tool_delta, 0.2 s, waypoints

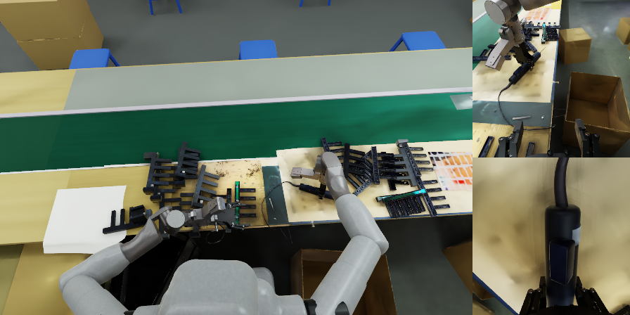R 378 1173 457, 18 98 -7, 37 0 93, 36. L 15 979 296, 92 36 16, 17 1 -99, 70. Camera 1203, -1 87 48, 100 2 0

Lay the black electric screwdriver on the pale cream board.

R500499508500500500464 L500500500500500500501
